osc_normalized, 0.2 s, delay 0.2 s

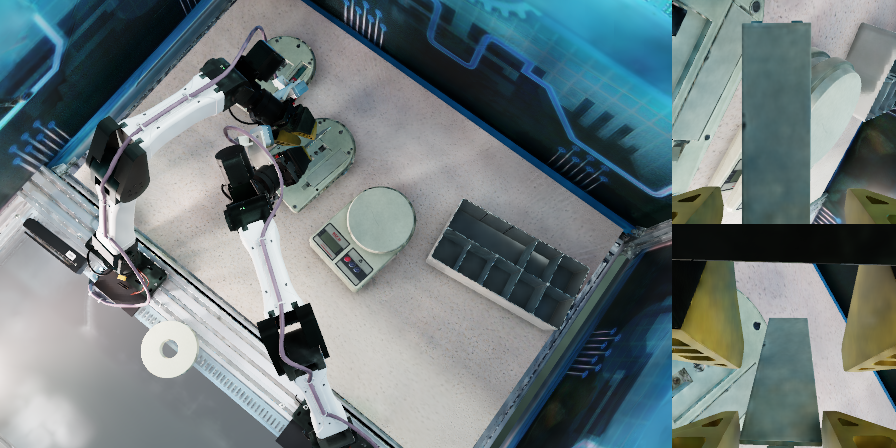R 403 114 161, 87 1 -50, 43 -53 73, 28. L 441 130 157, 14 -75 -64, 39 -55 74, 46. Camera 138 -195 1281, 17 13 -98, 62 -79 0

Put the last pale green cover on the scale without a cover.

[0.000, 0.000, 0.000, 0.000, 0.000, 0.000, 0.50, -0.001, -0.005, -0.004, 0.000, 0.000, 0.000, 0.00]
